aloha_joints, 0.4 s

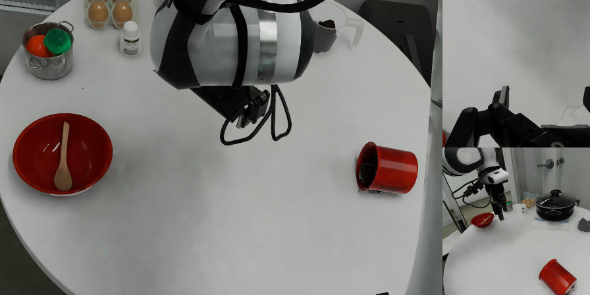R joints 9 40 -6 -123 4 167 51, 563 27 151, 6 -2 -100, 75 66 3, 78. Camera 1 197 862, 55 -18 -81, -10 -98 15
[0.164, 0.704, -0.099, -2.145, 0.065, 2.919, 0.894, 0.94]

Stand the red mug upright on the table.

[0.336, 0.730, -0.429, -2.212, 0.089, 2.921, 1.197, 1.00]
